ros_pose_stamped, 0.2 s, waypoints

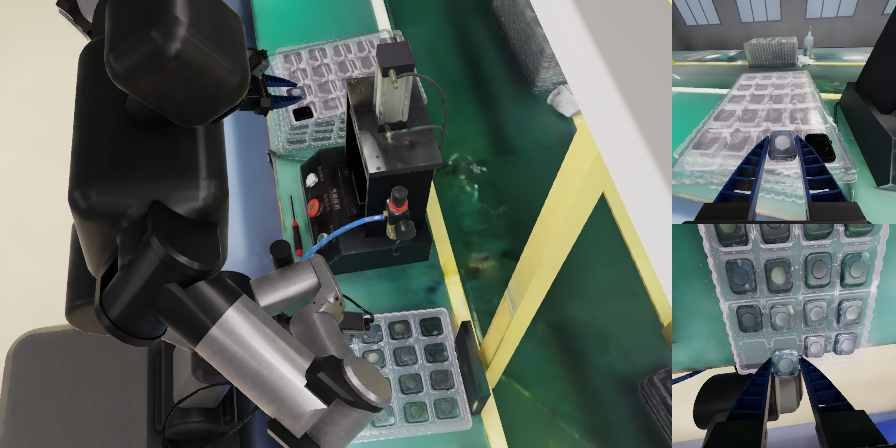R 177 -152 56, 10 -1 -100, -8 -100 0, 38. L 228 477 102, 93 13 -34, 13 -99 -1, 39. Camera 141 -665 1313, 9 53 -84, 99 -16 0
right_pose: {position: {x: 0.1774, y: -0.1522, z: 0.0565}, orientation: {x: 0.998, y: -0.037, z: 0.048, w: 0.004}}
right_gripper: {position: 0.0383}
left_pose: {position: {x: 0.2277, y: 0.4771, z: 0.1016}, orientation: {x: -0.817, y: -0.053, z: -0.572, w: 0.040}}
left_gripper: {position: 0.0385}

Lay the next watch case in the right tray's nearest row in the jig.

right_pose: {position: {x: 0.1794, y: -0.1524, z: 0.0616}, orientation: {x: 0.998, y: -0.044, z: 0.051, w: 0.004}}
right_gripper: {position: 0.0000}
left_pose: {position: {x: 0.2278, y: 0.4770, z: 0.1010}, orientation: {x: -0.817, y: -0.054, z: -0.573, w: 0.040}}
left_gripper: {position: 0.0000}
